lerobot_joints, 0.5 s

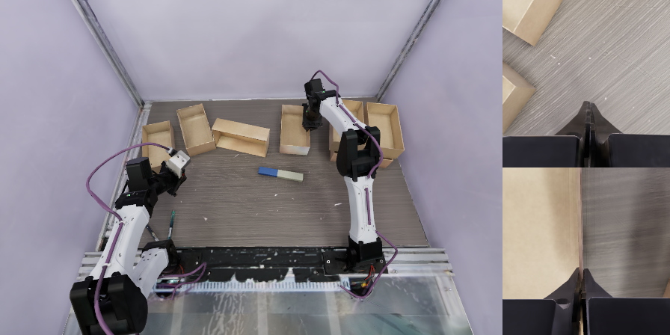R joints 11 140 125 -50 8 16, 539 -212 38, 43 -4 -90, -11 -99 0, 2. L joints 8 52 30 -20 33 38, 269 269 117, 70 -45 -56, -63 -76 -17, 0. Camera -113 16 856, 49 2 -87, 0 -100 -3
{"right_j1.pos": 10.6, "right_j2.pos": 140.4, "right_j3.pos": 124.7, "right_j4.pos": -49.6, "right_j5.pos": 7.6, "right_j6.pos": 15.5, "right_grip.pos": 3, "left_j1.pos": 8.5, "left_j2.pos": 52.5, "left_j3.pos": 30.4, "left_j4.pos": -19.9, "left_j5.pos": 32.7, "left_j6.pos": 37.9, "left_grip.pos": 0}

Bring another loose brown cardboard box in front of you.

{"right_j1.pos": 12.7, "right_j2.pos": 134.3, "right_j3.pos": 138.9, "right_j4.pos": -71.6, "right_j5.pos": 0.0, "right_j6.pos": -1.4, "right_grip.pos": 0, "left_j1.pos": 4.9, "left_j2.pos": 47.1, "left_j3.pos": 19.9, "left_j4.pos": -12.4, "left_j5.pos": 40.7, "left_j6.pos": 52.4, "left_grip.pos": 0}
